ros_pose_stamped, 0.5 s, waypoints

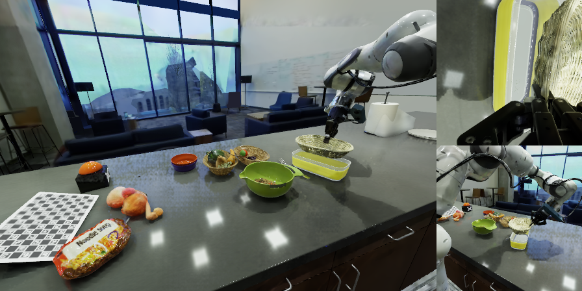R 560 -157 133, -20 56 -80, -28 75 60, 6. Camera -15 595 430, 89 -30 -34, -34 -94 -6
pose: {position: {x: 0.5599, y: -0.1570, z: 0.1329}, orientation: {x: 0.167, y: -0.934, z: -0.311, w: 0.049}}
gripper: {position: 0.0056}

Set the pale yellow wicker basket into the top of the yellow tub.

pose: {position: {x: 0.5573, y: -0.1564, z: 0.1071}, orientation: {x: 0.159, y: -0.936, z: -0.310, w: 0.047}}
gripper: {position: 0.0003}
